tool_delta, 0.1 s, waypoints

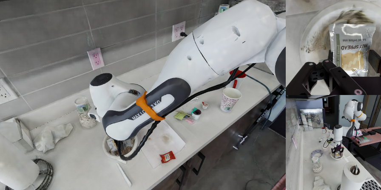R -139 597 369, 1 100 0, 34 0 -94, 63. Camera 648, -4 66 75, 100 6 0

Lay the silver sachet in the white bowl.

R500500501500499501514
